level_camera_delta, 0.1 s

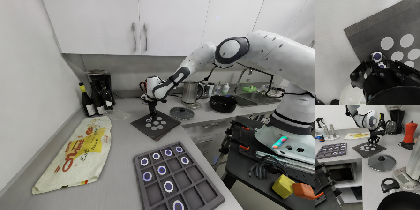R -32 480 708, 1 100 1, 41 1 -91, 35. Camera 498, 1 46 89, 100 -2 0

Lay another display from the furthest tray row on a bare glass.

R496488499499498501465
